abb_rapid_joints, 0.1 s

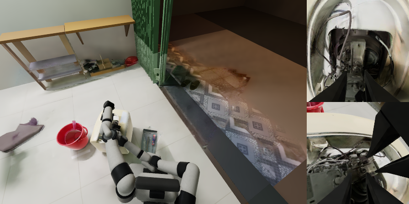R joints 2 -44 -63 -62 -44 44 -11, 431 419 356, 59 67 -45, 80 -39 46, 19. L joints -76 30 -58 -27 33 78 -50, 474 437 363, 0 -1 -100, 9 -100 1, 24. Camera -55 24 1347, 63 3 -78, 7 -100 2
T_ROB_R: MoveAbsJ [2.0,-44.5,-62.8,-62.3,-43.7,43.9,-11.1], vmax, fine, tool0;
T_ROB_R: g_MoveTo 19.4;
T_ROB_L: MoveAbsJ [-75.8,29.9,-58.1,-26.8,33.4,77.8,-50.0], vmax, fine, tool0;
T_ROB_L: g_MoveTo 23.8;

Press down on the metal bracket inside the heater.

T_ROB_R: MoveAbsJ [-1.7,-44.5,-62.3,-59.6,-37.9,43.0,-7.9], vmax, fine, tool0;
T_ROB_R: g_MoveTo 0.0;
T_ROB_L: MoveAbsJ [-76.0,30.8,-60.5,-27.6,38.0,77.2,-47.5], vmax, fine, tool0;
